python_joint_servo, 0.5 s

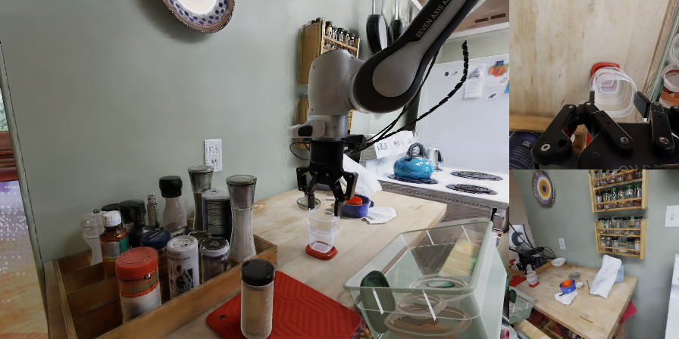R joints 22 -3 16 -146 3 143 -62, 348 276 113, -2 0 -100, -99 -12 2, 63. Camera 57 756 318, 73 -65 -20, -66 -75 1
arm.servo_j([0.383, -0.060, 0.284, -2.555, 0.057, 2.497, -1.089])
arm.gripper.move(0.063)

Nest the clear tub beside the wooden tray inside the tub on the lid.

arm.servo_j([0.380, -0.024, 0.288, -2.568, 0.006, 2.553, -1.047])
arm.gripper.move(0.061)
